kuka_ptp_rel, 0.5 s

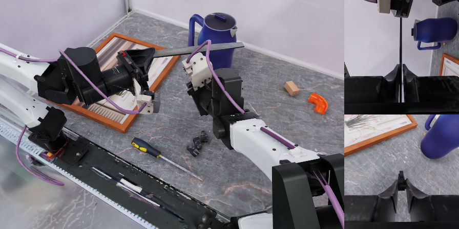R joints 41 73 38 12 -8 -20, 283 -36 152, 59 71 -39, 81 -52 26, 16. L joints -74 55 33 21 -46 91, 221 74 299, 88 -47 -1, 0 3 -100, 5. Camera -205 -227 716, 54 31 -78, 50 -87 0

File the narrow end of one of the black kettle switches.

R: PTP_REL {A1 -1.66, A2 3.34, A3 -6.36, A4 28.29, A5 2.57, A6 10.43}
R: GRIP(0.0)
L: PTP_REL {A1 0.12, A2 -0.20, A3 -0.33, A4 0.34, A5 0.40, A6 0.40}
L: GRIP(0.0)
